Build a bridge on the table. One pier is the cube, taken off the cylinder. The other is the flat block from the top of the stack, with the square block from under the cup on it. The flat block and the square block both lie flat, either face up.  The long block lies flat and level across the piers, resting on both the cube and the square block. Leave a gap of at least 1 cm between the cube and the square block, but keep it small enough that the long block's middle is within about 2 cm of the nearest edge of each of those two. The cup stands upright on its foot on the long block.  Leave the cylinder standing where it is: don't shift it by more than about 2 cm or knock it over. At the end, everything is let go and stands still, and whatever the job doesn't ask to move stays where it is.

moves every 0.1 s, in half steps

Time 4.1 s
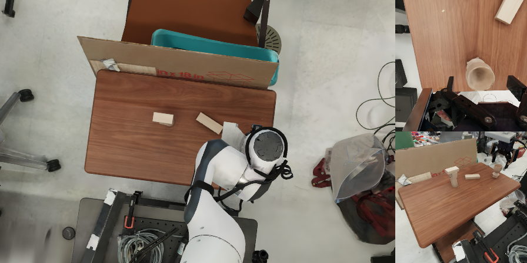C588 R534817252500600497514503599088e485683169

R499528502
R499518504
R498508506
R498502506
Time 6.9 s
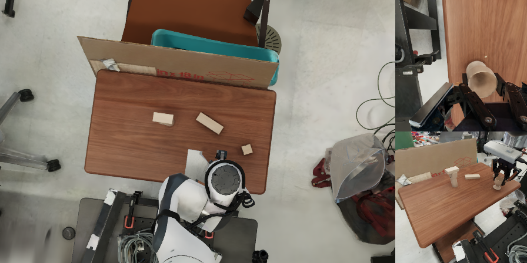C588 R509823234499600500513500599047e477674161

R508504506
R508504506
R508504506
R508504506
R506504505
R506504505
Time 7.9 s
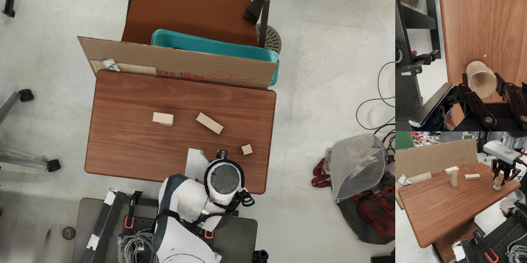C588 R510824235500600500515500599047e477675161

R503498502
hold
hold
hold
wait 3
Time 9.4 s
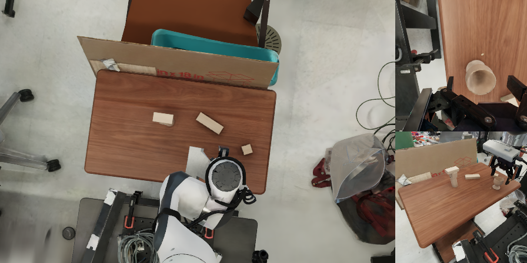C588 R510821236500600499515501599088e476674160

R442376549
R408364576
R377392598
R361430614
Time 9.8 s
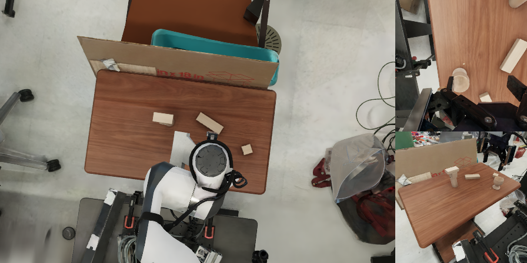C588 R499804248500600500515500599088e471671156

R357470619
R364496623
R374516623
R381526626
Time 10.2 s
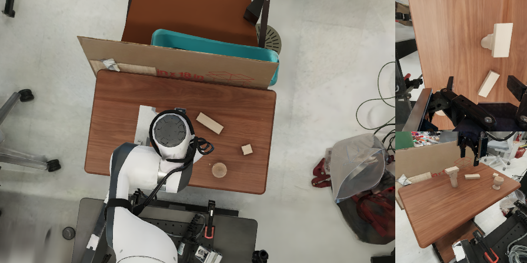C588 R480799263500600501515499599088e467673160

R410544603
R435558579
R465556549
R484548528
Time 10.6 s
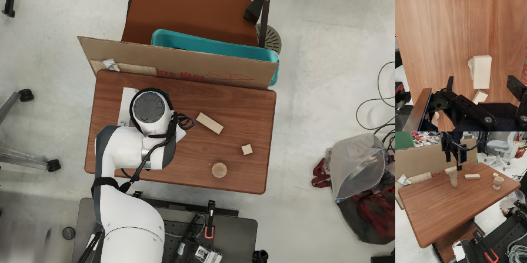C588 R468806274500600500515500599088e464680171

R493528517
R493512513
R495502511
R494500508
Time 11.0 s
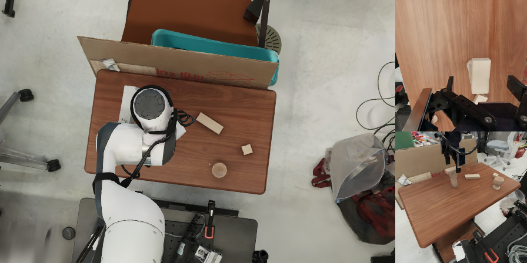C588 R468809276500600499515501599088e464683174

R493502507
R494502505
R494504505
R495504504
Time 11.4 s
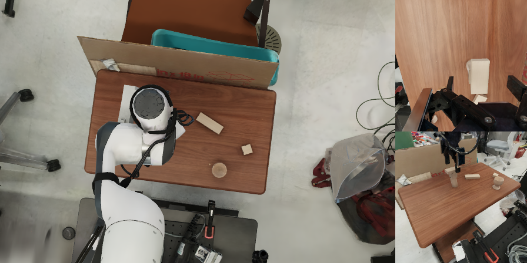C588 R467809276500600499515501599088e464683174

R495504504
R498502503
hold
hold
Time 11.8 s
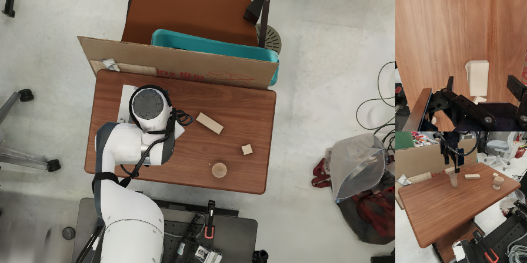C588 R467809277500600500515500599088e463683174

hold
hold
R501500498500500500460
R501500498500500500460
R501500498500500500460
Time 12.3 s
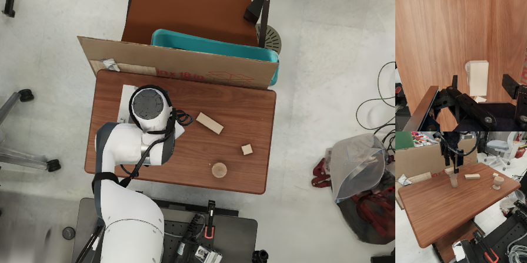C588 R467809277500600500515500599076e463683174

R501500498500500500460
R501500498500500500460
R501500498500500500460
R501500498500500500460
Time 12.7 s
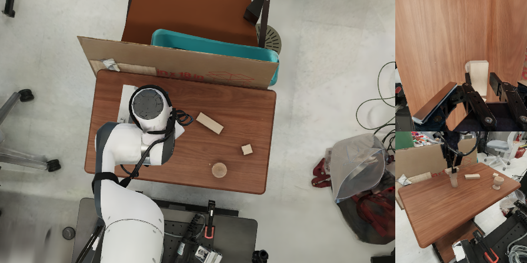C588 R467809277500600500515500599034e463683174

R501500498500500500462
R501490498500500500472
R502480497500500500472
R518462479500508500472
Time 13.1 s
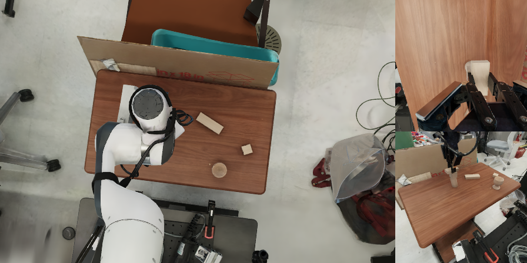C588 R467809277500600500515500599028e463683174

R532444459500516500490
R559460422499530502490
R577482383499540502490
R574530374498540503490
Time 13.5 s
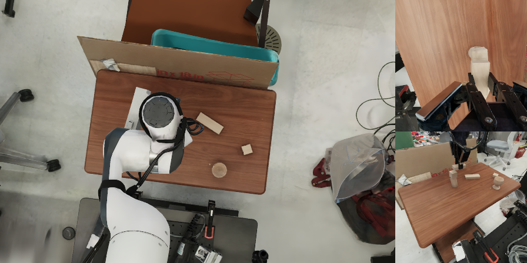C588 R476806270502600500529500596028e465679170

R563568383499536504490
R531598416499524504490
R509616447501516506490
R494608474501508506490
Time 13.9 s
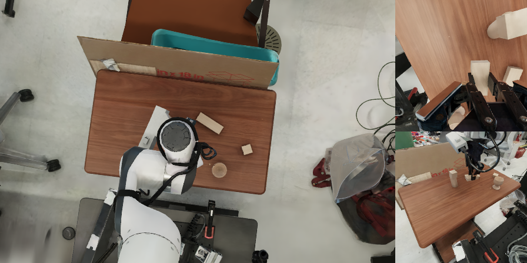C588 R484819258502600499539500592028e467679169

R490598490501506506490
R491568499501504506490
R490542503501504506490
R493518507
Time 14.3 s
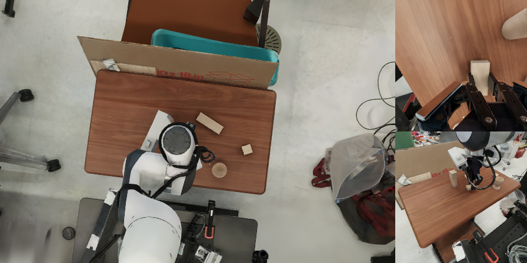C588 R483831256502600499540500591028e467684175

R493504510
R493500510
R493500507
R494500505
R494502505
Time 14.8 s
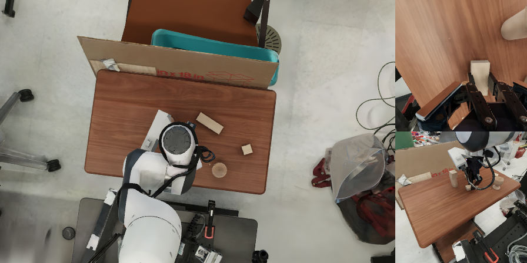C588 R483831257502600499541500591028e467684175

R494502505
R494502505
R498500503
hold
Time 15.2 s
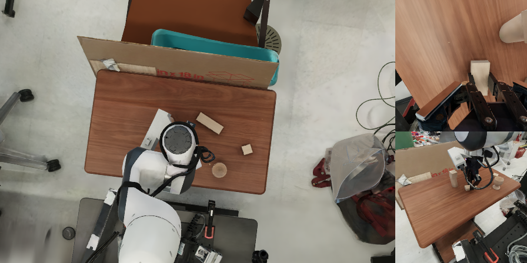C588 R482831257500600499542500591028e467684175

hold
hold
hold
hold
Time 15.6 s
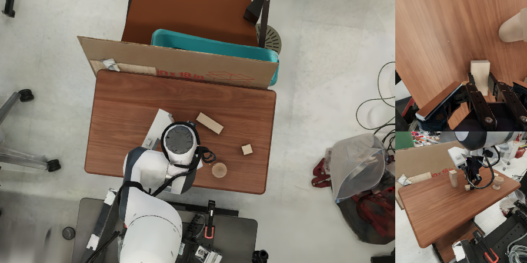C588 R483831258500600500542501591028e467684175

hold
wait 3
R500500500500500500540
R500500500500500500540
R500500500500500500540
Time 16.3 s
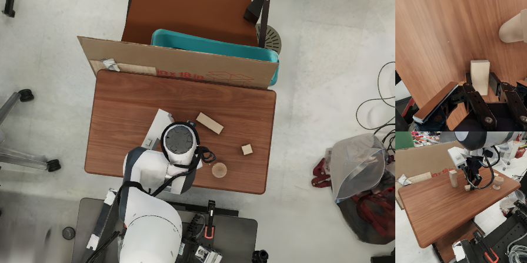C588 R482831258500600500542501591036e467684175

R500502500500500500540
R500490500500500500540
R500476500500500500534
R498436503500498500525
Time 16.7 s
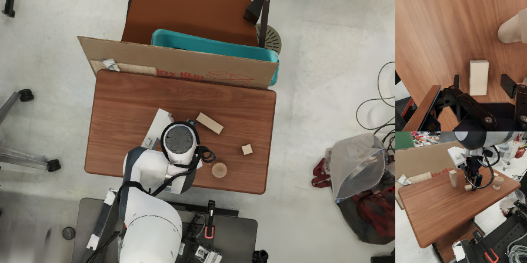C588 R482830258500600500541500591076e467684175

R495398504500496500516
R471366526498484499507
R448348548498472499500
R426380572498460496500
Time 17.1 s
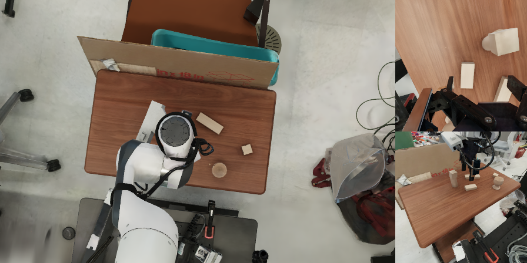C588 R478814265498600501534500594088e466680170

R414420588498454496500
R437484570496462495500
R462532552496472492500
R494554528496484492500
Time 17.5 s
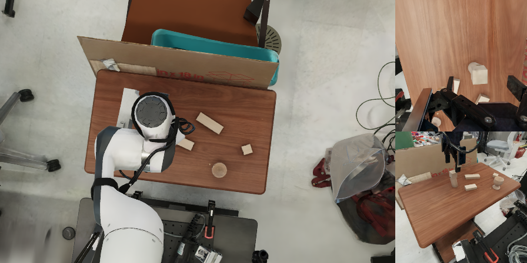C588 R466808275497600501517499598088e463680171

R509554514496490492500
R515534511497494493500
R515514511500496493500
R515502511500498493500
